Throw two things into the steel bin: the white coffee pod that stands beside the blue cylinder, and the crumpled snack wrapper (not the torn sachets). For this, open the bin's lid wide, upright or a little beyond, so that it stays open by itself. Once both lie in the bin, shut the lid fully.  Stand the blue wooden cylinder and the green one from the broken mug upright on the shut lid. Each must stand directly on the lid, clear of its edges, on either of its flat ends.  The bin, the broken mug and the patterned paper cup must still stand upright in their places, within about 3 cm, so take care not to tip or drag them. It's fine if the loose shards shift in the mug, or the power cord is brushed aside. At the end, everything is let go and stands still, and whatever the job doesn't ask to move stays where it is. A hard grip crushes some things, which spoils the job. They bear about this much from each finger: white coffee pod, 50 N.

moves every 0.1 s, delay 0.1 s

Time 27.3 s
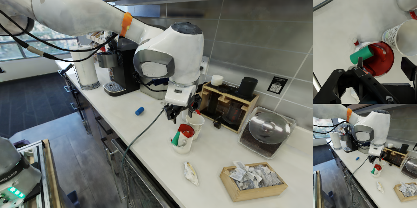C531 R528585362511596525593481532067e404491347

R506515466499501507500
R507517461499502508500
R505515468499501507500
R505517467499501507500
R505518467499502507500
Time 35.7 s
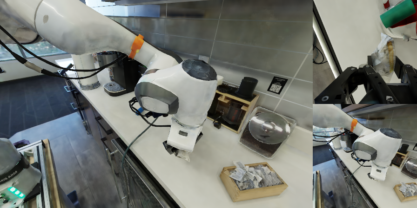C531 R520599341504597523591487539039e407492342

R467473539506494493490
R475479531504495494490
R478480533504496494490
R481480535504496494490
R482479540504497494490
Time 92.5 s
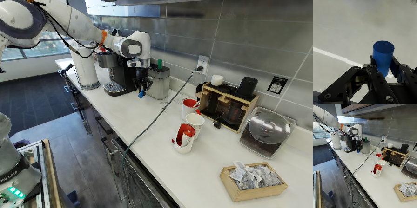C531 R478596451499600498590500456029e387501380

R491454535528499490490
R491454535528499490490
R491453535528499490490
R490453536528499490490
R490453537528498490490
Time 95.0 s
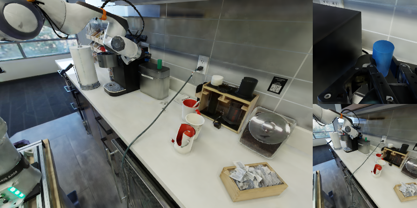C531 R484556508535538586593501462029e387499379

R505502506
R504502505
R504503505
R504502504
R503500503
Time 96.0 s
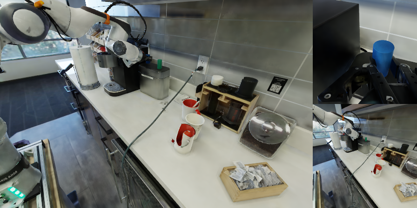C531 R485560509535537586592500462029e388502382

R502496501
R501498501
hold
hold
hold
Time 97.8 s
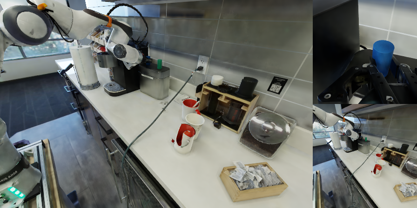C531 R485563510536537586592501461029e389503383

R500499499500499500526
R500500499500499500519
R500501499500499500510
hold
R499502499
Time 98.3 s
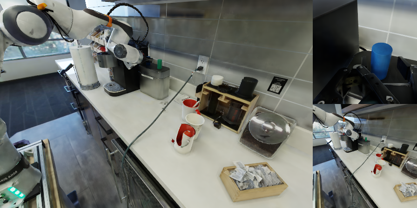C531 R486562510536536586592501461056e389503382

R498502499
R498502499
R498502499
R498501499
R498501499
R493496487496500501500
R488491474493500502500
R485486466492501504500
R482481461492502505500
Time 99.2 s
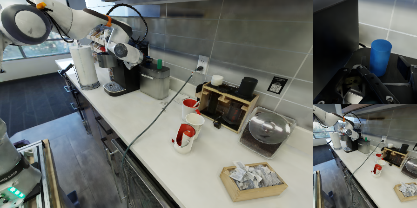C531 R485563507534540585593499463056e388501380

R480480460492503506500
R479482462492503505500
R481487468494503505500
R483490472495503504500
R487491474495503504500
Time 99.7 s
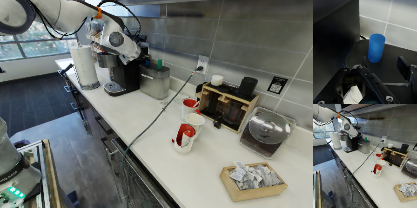C531 R481558497532549581593500464056e384493373

R489491477495503503500
R491491482497503502500
R492491485498503502500
R492491486498503502500
R493490486498503502500
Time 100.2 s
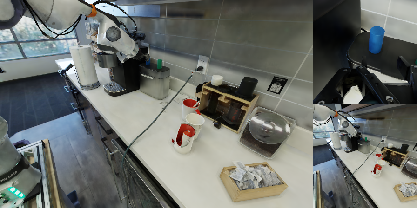C531 R479557492531554579593500464056e382490368

R493489486498503502500
R493488486499503501500
R493489488
R494490491
R496491493
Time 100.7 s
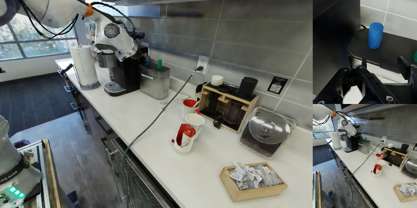C531 R477556489530556577593500463056e381488366

R497491495
R498492495
R498491496
R498492496
R498494497
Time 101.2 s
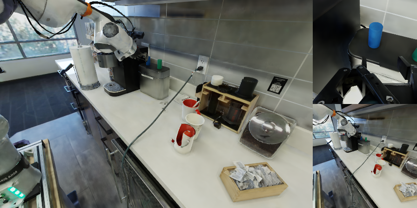C531 R477555488532556577592500462056e380488365

R499497498
hold
hold
R501502501
hold
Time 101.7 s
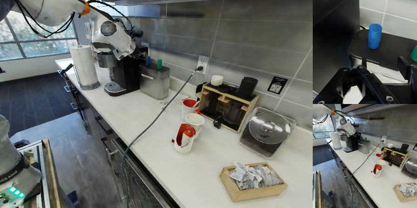C531 R476554488532555577592500461056e380487364

hold
hold
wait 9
R501499501
R501499501
R501498501
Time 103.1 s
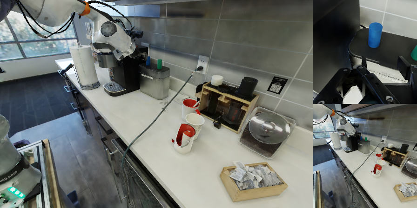C531 R476554488532556577592500461056e380487364

R501498501
R501498501
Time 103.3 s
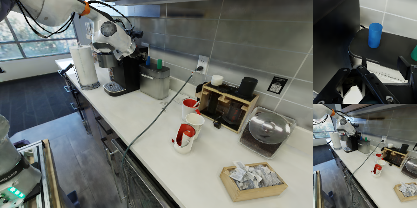C531 R476554488532556577592500461056e380487364

done
